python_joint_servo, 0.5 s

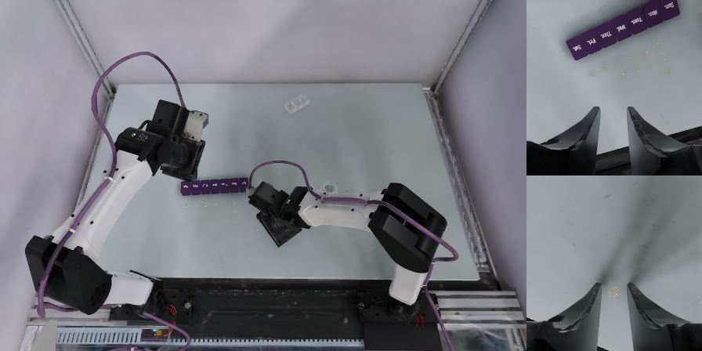R joints 59 103 61 -32 6 20, 184 -21 17, 23 18 -96, 61 -79 0, 24. L joints -20 77 74 -58 -1 0, 281 209 197, 46 -16 -87, -33 -94 0, 24. Camera -177 14 963, 51 2 -86, 1 -100 -1
right.servo_j([1.022, 1.804, 1.065, -0.556, 0.103, 0.343])
right.gripper.move(0.024)
left.servo_j([-0.342, 1.347, 1.290, -1.013, -0.013, 0.001])
left.gripper.move(0.024)

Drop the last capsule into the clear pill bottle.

right.servo_j([1.022, 1.804, 1.061, -0.553, 0.105, 0.343])
right.gripper.move(0.001)
left.gripper.move(0.025)
